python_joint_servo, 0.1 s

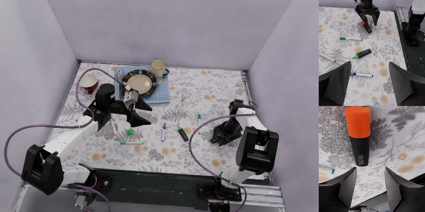R joints -10 97 61 -59 -1 50, 242 -316 39, -9 2 -100, -86 -51 6, 46. L joints -21 75 51 6 67 12, 249 40 246, 1 -99 -11, -100 -2 8, 65. Camera -132 -20 943, 53 2 -85, 7 -100 1
right.servo_j([-0.169, 1.692, 1.065, -1.036, -0.017, 0.867])
right.gripper.move(0.046)
left.servo_j([-0.375, 1.304, 0.889, 0.112, 1.174, 0.201])
left.gripper.move(0.065)

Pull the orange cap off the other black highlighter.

right.servo_j([-0.179, 1.689, 1.072, -0.971, -0.012, 0.885])
right.gripper.move(0.047)
left.servo_j([-0.370, 1.285, 0.853, 0.196, 1.211, 0.169])
left.gripper.move(0.066)
